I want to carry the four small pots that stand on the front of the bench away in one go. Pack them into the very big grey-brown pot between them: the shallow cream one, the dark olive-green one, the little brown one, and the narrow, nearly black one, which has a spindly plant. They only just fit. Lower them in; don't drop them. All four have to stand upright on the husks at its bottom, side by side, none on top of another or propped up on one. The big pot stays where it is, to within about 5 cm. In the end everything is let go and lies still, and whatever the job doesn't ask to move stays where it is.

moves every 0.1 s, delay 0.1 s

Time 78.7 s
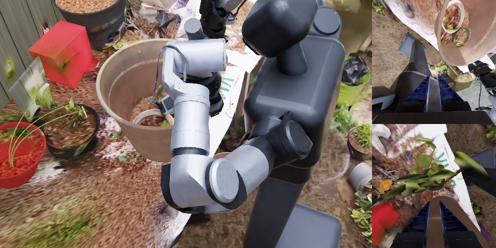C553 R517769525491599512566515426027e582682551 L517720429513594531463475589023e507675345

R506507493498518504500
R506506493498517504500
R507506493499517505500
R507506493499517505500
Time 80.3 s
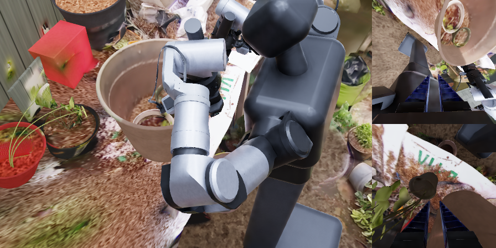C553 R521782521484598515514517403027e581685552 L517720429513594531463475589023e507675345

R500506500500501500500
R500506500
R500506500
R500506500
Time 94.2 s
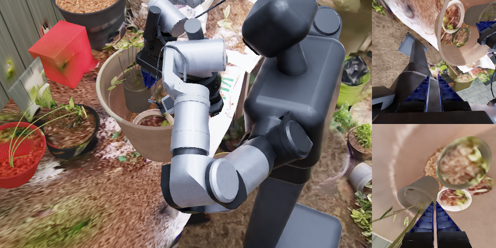C553 R467767486476597498584519449007e540684526 L517720429513594531463475589023e507675345

R500506498
R500506498
R500504498
R500502498
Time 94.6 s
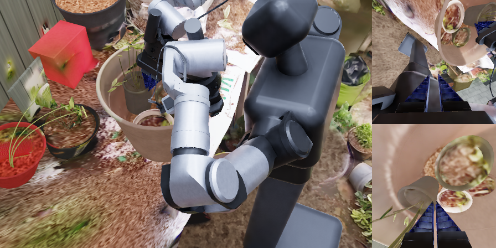C553 R467769486476597498584519449007e540684526 L517720429513594531463475589023e507675345

R500501498
R500501498
hold
hold
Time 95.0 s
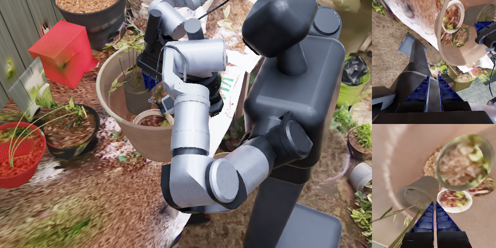C553 R467769486476597497584519449007e540684526 L517720429513594531463475589023e507675345

hold
R500502499
R501504500
R501505500
R501505501
R500503501
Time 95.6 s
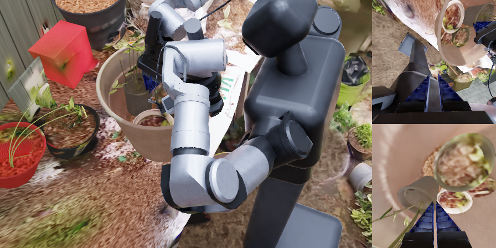C553 R468770485476597497584519449007e539685526 L517720429513594531463475589023e507675345

R501503500
R500503500
R501504500
R501505501
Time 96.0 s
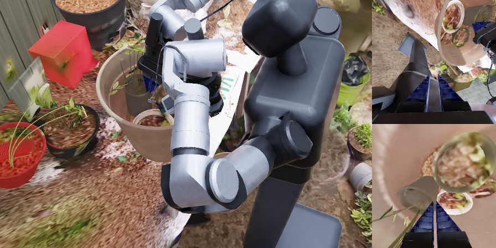C553 R468772485476597497584519448007e539685526 L517720429513594531463475589023e507675345

R501503500
R500503501
R500503500e499507503
R501505500e499508504
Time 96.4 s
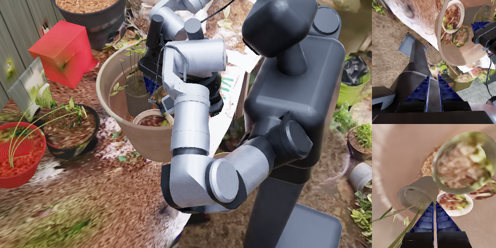C553 R468773486476597497584519449007e539686527 L517720429513594531463475589023e507675345

R501504499
hold
R499501500
R499503499
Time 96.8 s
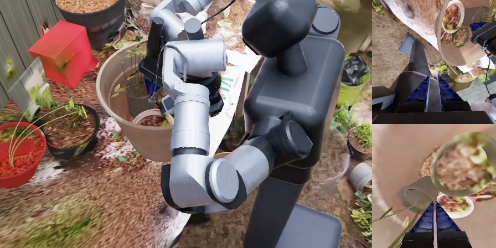C553 R469775486477597497584519449007e539688527 L517720429513594531463475589023e507675345

R500504500
R501505500
R500503500
R500503500
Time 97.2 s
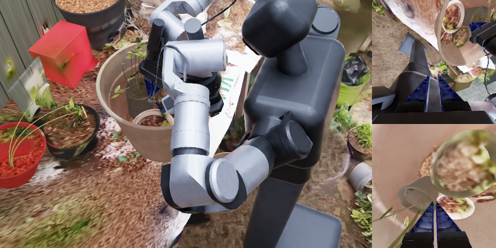C553 R469777486476597497584519448007e539689528 L517720429513594531463475589023e507675345

R499504500
R500505501
R500505500
R499503500
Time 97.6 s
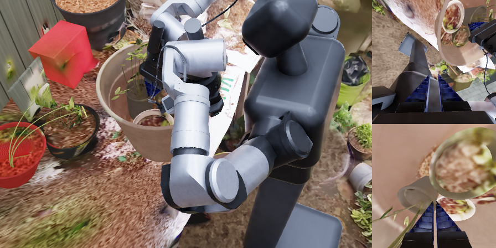C553 R469778485476597497584519449007e538689528 L517720429513594531463475589023e507675345

R500503500
R500503500
R500503501
R500503500e499507503
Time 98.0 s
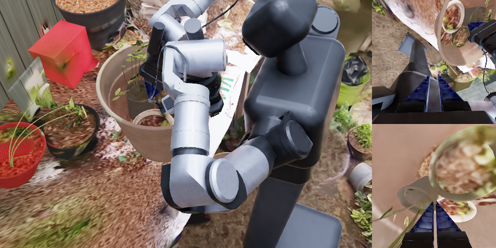C553 R469780486476597497584519448007e538690528 L517720429513594531463475589023e507675345

R499503500e499508503
R500504500
R501506500
R502505500
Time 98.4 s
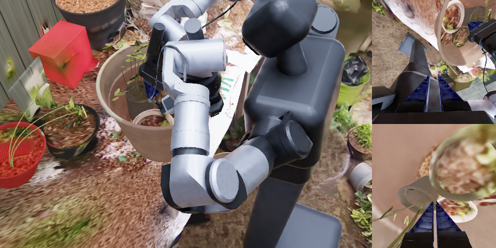C553 R468780485476597497584519449007e538692528 L517720429513594531463475589023e507675345

R500500500
hold
hold
hold
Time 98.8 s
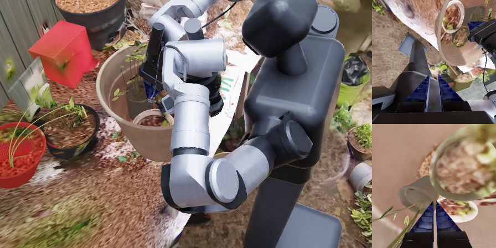C553 R468780485476597497583519448007e538692528 L517720429513594531463475589023e507675345

hold
R501501500500500500517
R501501500500500500517
R501501500500500500512
R502502501
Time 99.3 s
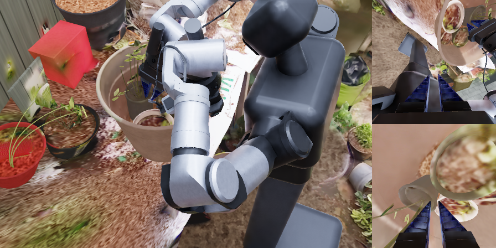C553 R467779485475597497584520449022e538692528 L517720429513594531463475589023e507675345

R502502501
R501502501
hold
R503489501
R504477501
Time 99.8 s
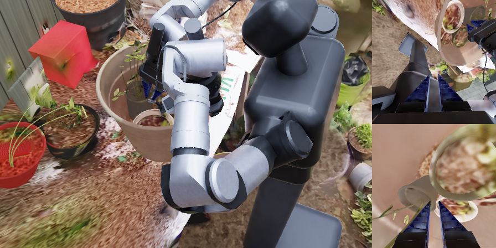C553 R468779485476597497583519448022e538691528 L517720429513594531463475589023e507675345

R506467501499501500500
R509464501498501499500
R513458505495504498500
R516454507493506497500
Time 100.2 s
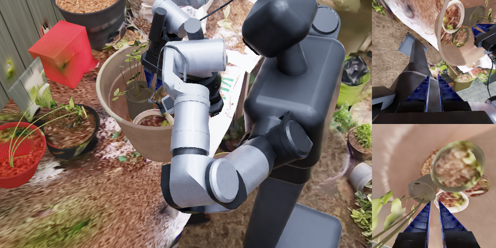C553 R472766487477597495582516446022e543686531 L517720429513594531463475589023e507675345

R518453511492507497500
R518452512491507498500
R518454519492507499500
R518455523492507500500
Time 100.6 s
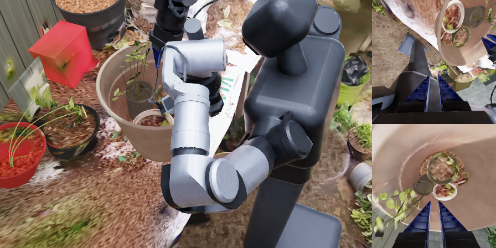C553 R480748492481597486577506436022e553680537 L517720429513594531463475589023e507675345

R517459528493507501500
R517461531494506502500
R516464534495505502500
R515466537496504503500
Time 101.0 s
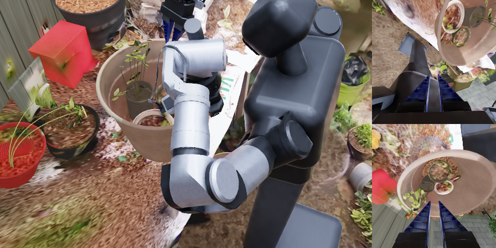C553 R487731504478595478570500429022e565677543 L517720429513594531463475589023e507675345

R508480522498502503500
R502493506
hold
hold
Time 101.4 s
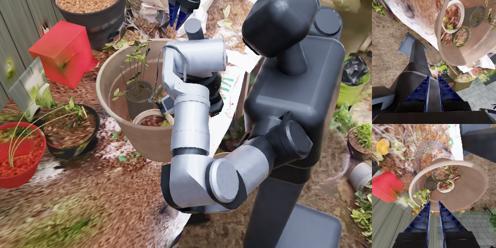C553 R490725512475594477568500427022e571677545 L517720429513594531463475589023e507675345

hold
hold
hold
hold
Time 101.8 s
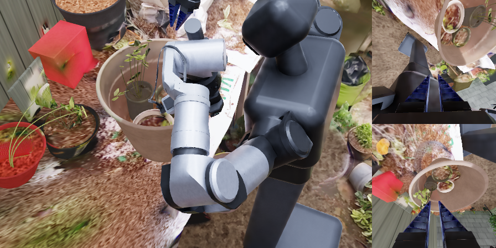C553 R490725512475594477569500427022e571677545 L517720429513594531463475589023e507675345

hold
hold
hold
hold
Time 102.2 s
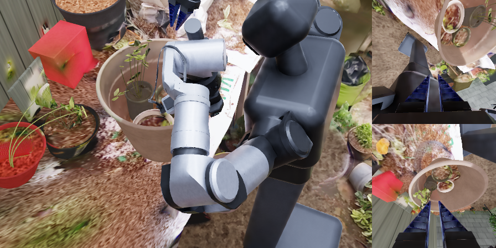C553 R490725512475594477569500427022e571677545 L517720429513594531463475589023e507675345

hold
hold
hold
hold
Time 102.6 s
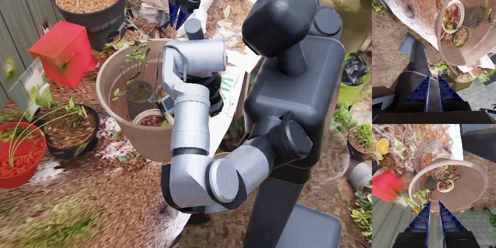C553 R490725512475594477569500427022e571677545 L517720429513594531463475589023e507675345

done
